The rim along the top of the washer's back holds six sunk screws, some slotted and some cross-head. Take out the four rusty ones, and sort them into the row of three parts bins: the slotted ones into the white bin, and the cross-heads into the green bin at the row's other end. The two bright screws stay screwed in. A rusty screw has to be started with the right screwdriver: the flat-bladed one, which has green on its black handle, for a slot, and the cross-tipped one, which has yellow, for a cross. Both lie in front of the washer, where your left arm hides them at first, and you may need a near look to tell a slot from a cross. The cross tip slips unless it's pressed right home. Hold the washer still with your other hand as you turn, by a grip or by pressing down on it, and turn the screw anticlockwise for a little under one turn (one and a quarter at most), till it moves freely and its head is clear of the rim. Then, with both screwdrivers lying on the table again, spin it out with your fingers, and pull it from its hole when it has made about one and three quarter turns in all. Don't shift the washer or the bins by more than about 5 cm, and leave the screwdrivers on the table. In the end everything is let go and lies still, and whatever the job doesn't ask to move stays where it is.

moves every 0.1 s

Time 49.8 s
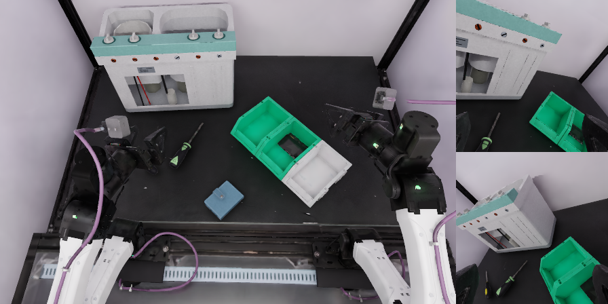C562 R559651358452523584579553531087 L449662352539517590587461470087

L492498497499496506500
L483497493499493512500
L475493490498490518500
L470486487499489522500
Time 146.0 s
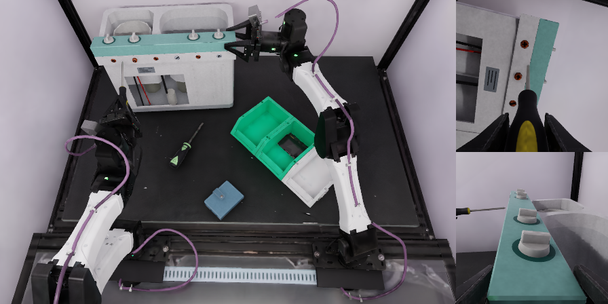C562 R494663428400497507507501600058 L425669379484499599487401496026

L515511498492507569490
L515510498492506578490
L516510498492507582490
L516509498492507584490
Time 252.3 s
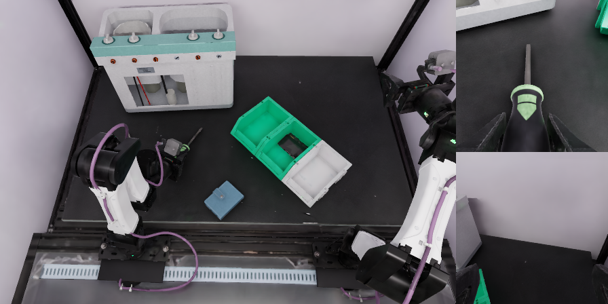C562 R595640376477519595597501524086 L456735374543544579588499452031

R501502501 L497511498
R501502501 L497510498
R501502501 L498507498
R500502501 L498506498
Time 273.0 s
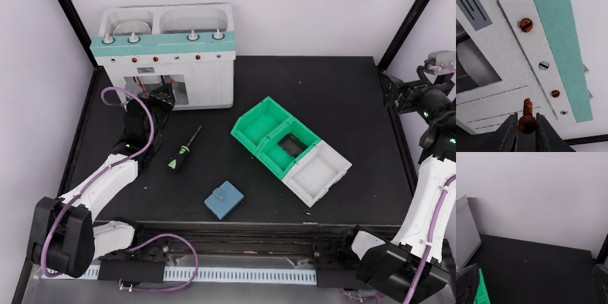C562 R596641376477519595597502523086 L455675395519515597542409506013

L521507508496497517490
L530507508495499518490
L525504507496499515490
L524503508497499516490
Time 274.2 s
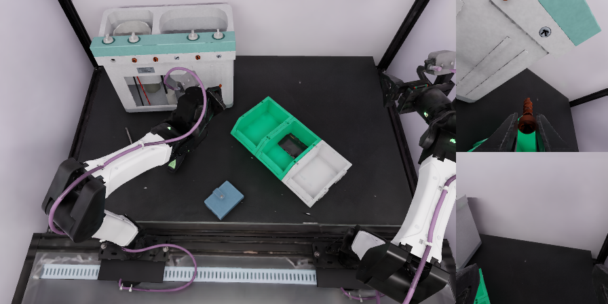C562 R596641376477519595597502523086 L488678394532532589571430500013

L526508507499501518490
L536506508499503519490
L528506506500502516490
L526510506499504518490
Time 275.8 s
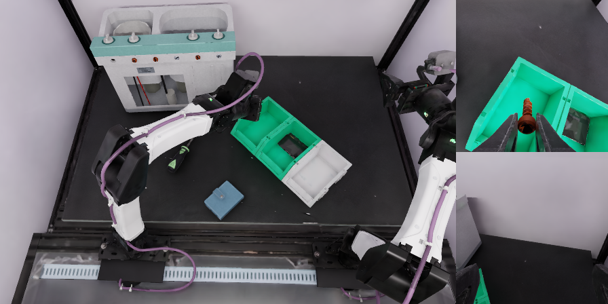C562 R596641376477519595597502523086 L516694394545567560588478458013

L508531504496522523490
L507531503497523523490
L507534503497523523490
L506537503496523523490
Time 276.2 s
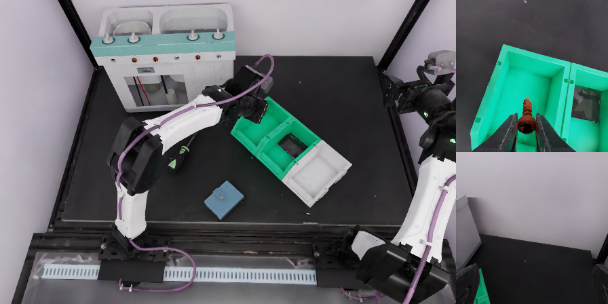C562 R596641376477519595597502523086 L521700394545576547579490440013

L506545506495520521490
L506551508495517520490
L504554509495511516490
L502550509496506513490
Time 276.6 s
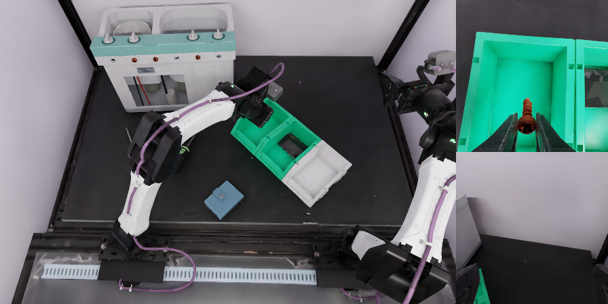C562 R596641376477519595597502523086 L525712396541584536570497428013

L501541509497503510490
L500525509499501507490
L501519510500500506490
L500518510500500505490
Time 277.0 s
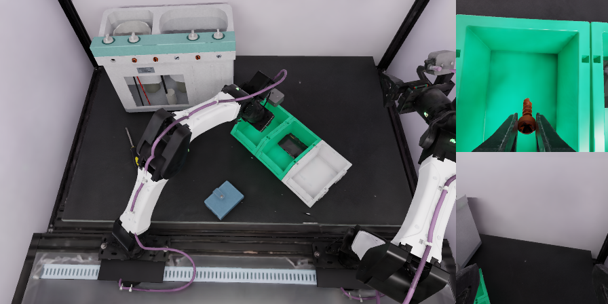C562 R596641376477519595597502523086 L526719397538586533569498427013

L500520509500500506490
L499523508499500506490
L499523508499500506490
L499520508499500506490
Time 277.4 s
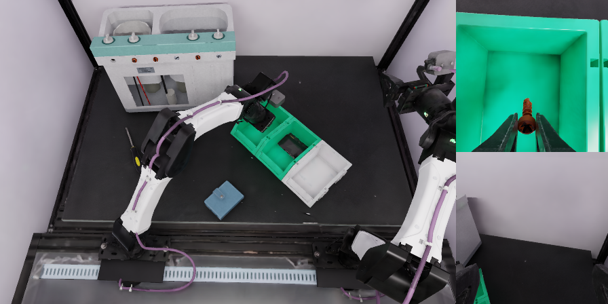C562 R596641376477519595597502523086 L527723398537587532568498427013

L499519507500500506490
L498519507500500506490
L497517505500500506490
L497515506500500505490
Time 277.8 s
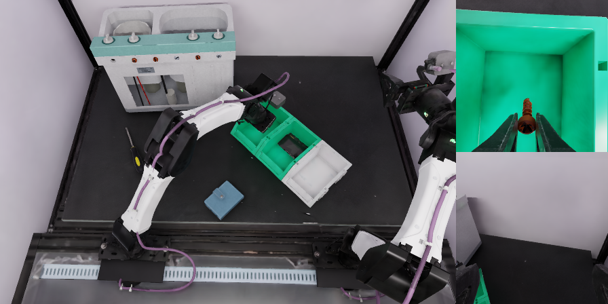C562 R596641376477519595597502523086 L527725398536588531568498427013

L497513505500500505490
L496511505500500505514
L496511505500500505509
L496512504500500505508
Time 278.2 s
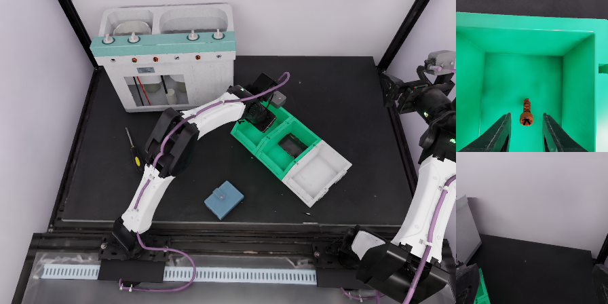C562 R596641376477519595597502523086 L528725399536588531568498427023

L495512503500499505500
L494509502500499504500
L496503503501499503500
L498498503
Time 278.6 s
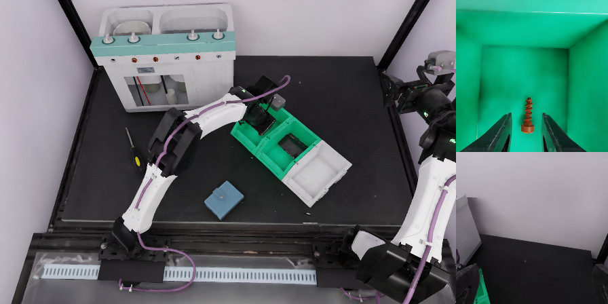C562 R596641376477519595597502523086 L527728399533590530568499427022

L499497503
L499499502
hold
hold
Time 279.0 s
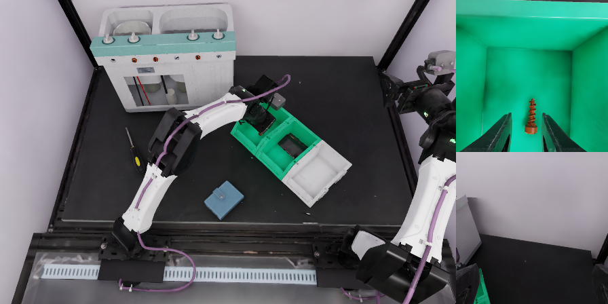C562 R596641376477519595597502523086 L526728399532589531568501427022

hold
L497485497501500498500
L493471493503500496500
L489457490504500495500
L487442487506500493500
L487430491511500491504
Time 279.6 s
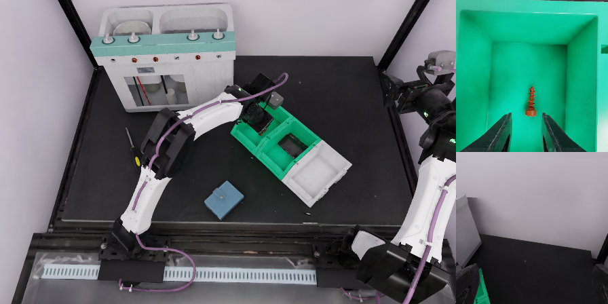C562 R596641376477519595597502523086 L524720396534588533568501427022

L485431491513501491500
L482441494518501492500
L481448499523501493500
L481454504527500494500
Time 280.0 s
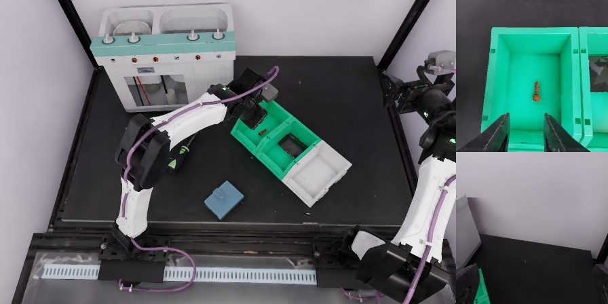C562 R596641376477519595597502523086 L518705393539581544567508427025

L483452507530499495500
L486449510533498497500
L487448510534498498500
L486448510534497500500
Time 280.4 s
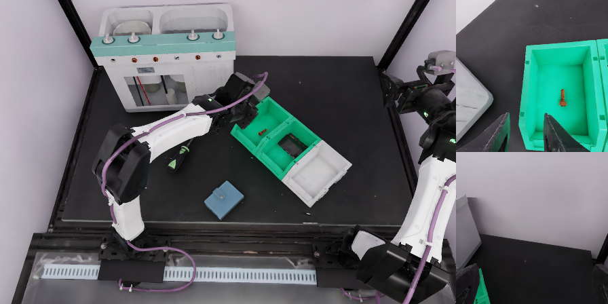C562 R596641376477519595597502523086 L511696395537568564568527432025

L486449507534496502500
L481451506533496504500
L474453506532495506500
L463460507528495506500
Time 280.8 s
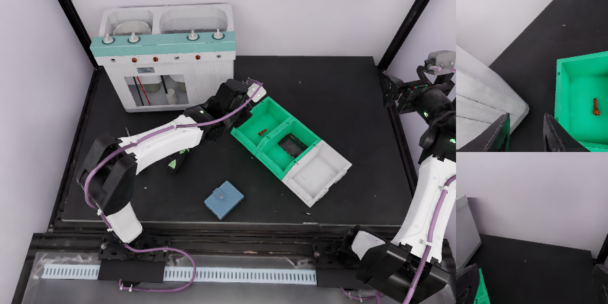C562 R596641376477519595597502523086 L505687396531551580566548443025

L457466508524495506500
L453471508521496506500
L464476508517496503500
L464478506516497503500
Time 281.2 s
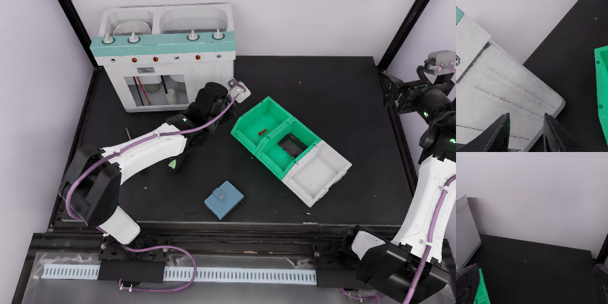C562 R596641376477519595597502523086 L492683398524541588563562454025

L465480504515498504500
L456482504515497506500
L465481504513498503500
L467480503514499504500
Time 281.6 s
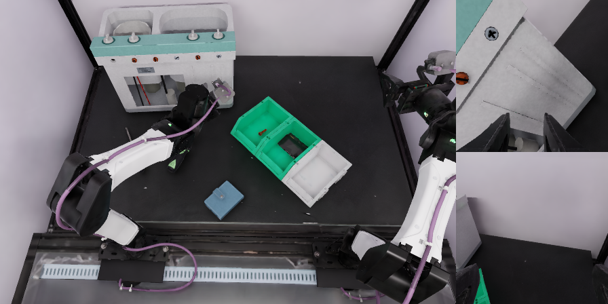C562 R596641376477519595597502523086 L480681399517534592560571462025

L468481502514500505500
L461484502514499507500
L469484501512499504500
L471482501513500505500
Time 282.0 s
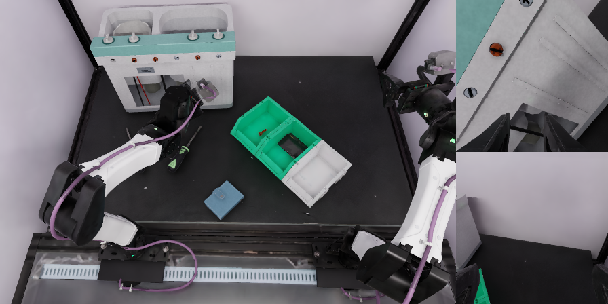C562 R596641376477519595597502523086 L468679401510528595555578471025

L471483500513501506500
L462485501514500507500
L470485501512500505500
L472483500513501506500
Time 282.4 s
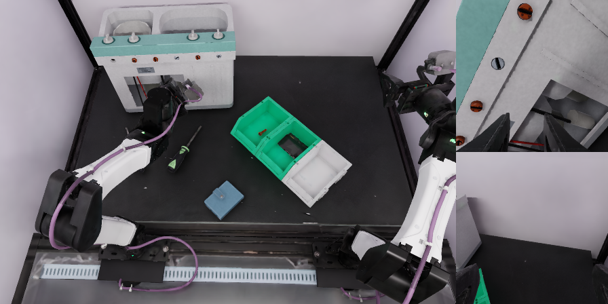C562 R596641376477519595597502523086 L456679402504523597549584478025

L473482500513502507500
L465483500514500509500
L472484499512500507500
L474483499512501507500
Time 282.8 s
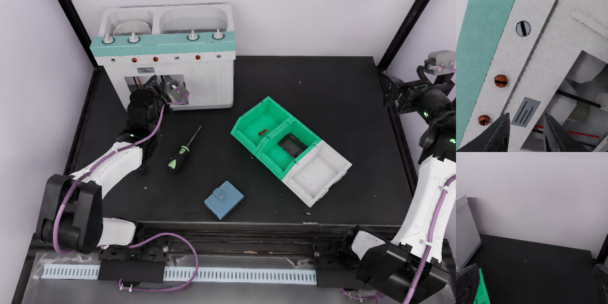C562 R596641376477519595597502523086 L444677404498516599541590486025

L474483499513501508500
L467483499513500510500
L472485499512500508500
L482485503511502511500
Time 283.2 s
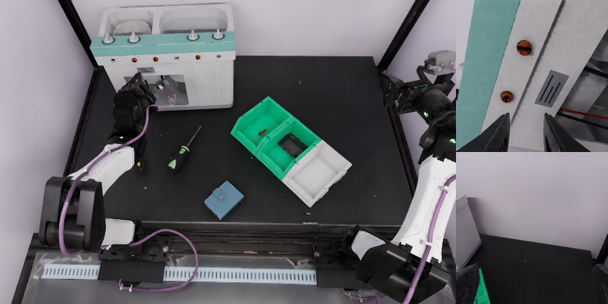C562 R596641376477519595597502523086 L432675404492509599533594494025

L490486506509503512500
L491491509508503513500
L491493508506502512500
L497490509506503511500
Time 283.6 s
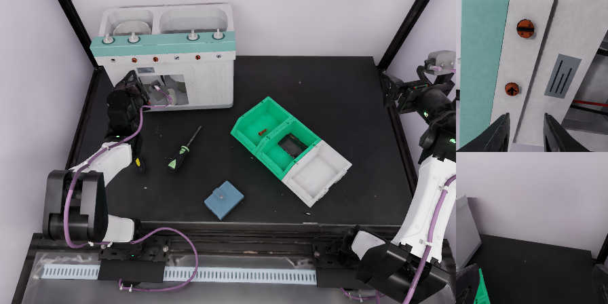C562 R596641376477519595597502523086 L428676407491507599522597495025

L502486509507504510500
L505483511507504509500
L504482512507504508500
L504481511507503508500
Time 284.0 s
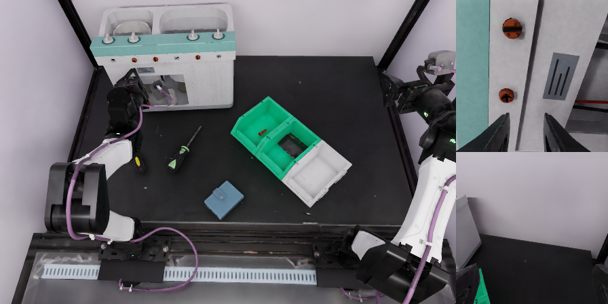C562 R596641376477519595597502523086 L428676410492507599512599494025

L503481510507503508500
L503483509507503507500
L503484506506503504500
L503484503506503502500
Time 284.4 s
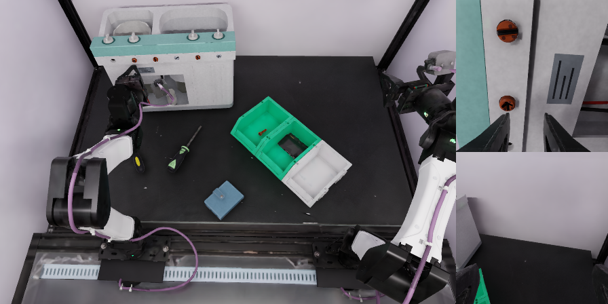C562 R596641376477519595597502523086 L427676412492506599506600494025

L504483501507503501500
L504484501506503500500
L504484501506503499500
L503486501506502499500
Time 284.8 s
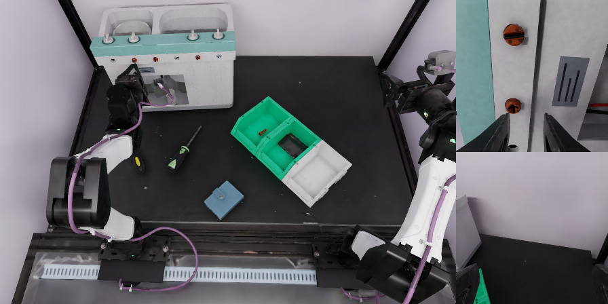C562 R596641376477519595597502523086 L428674412493504600505600497025

L502489501505502499500
L501493500503501499500
L501497500
hold
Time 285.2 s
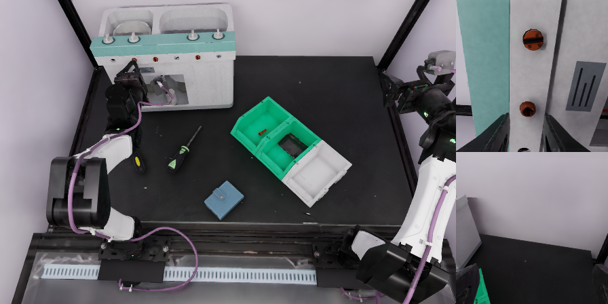C562 R596641376477519595597502523086 L428672413494500600505600500025

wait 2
L498501504
L497501507
L496502509
L496505510
